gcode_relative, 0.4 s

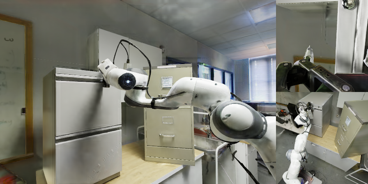R 822 210 679, 97 -8 24, 24 3 -97, 88. Camera 36 510 545, 82 -58 2, -58 -82 -2

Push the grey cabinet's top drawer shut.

G91 G1 X-4.4 Y0.1 Z-6.3
